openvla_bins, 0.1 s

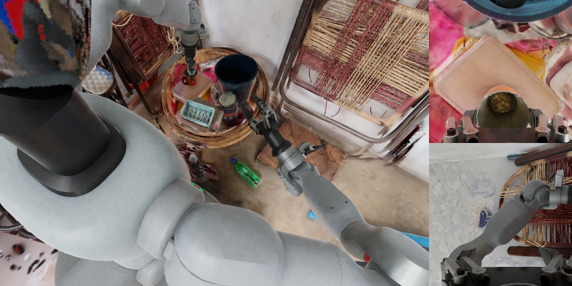R 101 -132 773, -58 -81 2, -25 20 95, 86. L -112 -315 1173, -7 52 85, 18 85 -50, 63. Camera 1122, 0 -50 -86

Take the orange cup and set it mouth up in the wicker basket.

128 128 128 128 128 128 230 128 128 128 128 128 128 57
